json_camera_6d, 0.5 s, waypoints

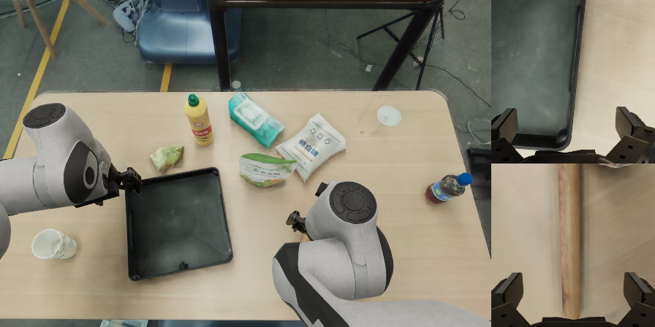R 166 180 772, 2 37 93, 88 44 -19, 85. L -328 86 813, 4 52 86, -95 27 -12, 85. Camera 893, -2 -38 -93
{"right": {"position": [0.166, 0.180, 0.772], "rotation": [0.477, -0.819, 0.321, 0.879, 0.436, -0.194], "gripper": 0.085}, "left": {"position": [-0.328, 0.086, 0.813], "rotation": [0.295, 0.812, -0.504, -0.955, 0.272, -0.120], "gripper": 0.085}}

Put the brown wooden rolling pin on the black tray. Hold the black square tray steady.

{"right": {"position": [0.166, 0.178, 0.779], "rotation": [0.465, -0.821, 0.330, 0.885, 0.423, -0.194], "gripper": 0.085}, "left": {"position": [-0.336, 0.081, 0.843], "rotation": [0.194, 0.825, -0.530, -0.980, 0.190, -0.063], "gripper": 0.085}}
